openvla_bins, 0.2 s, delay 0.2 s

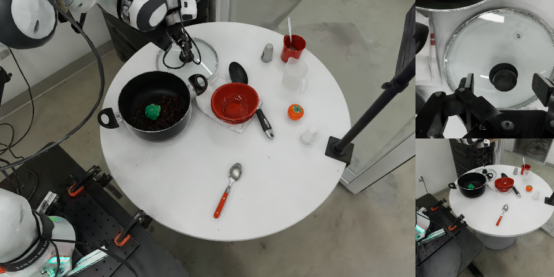R -106 -317 1072, 8 35 93, -76 -58 28, 73. Camera 956, 0 -45 -89

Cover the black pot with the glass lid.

130 125 134 128 128 128 210
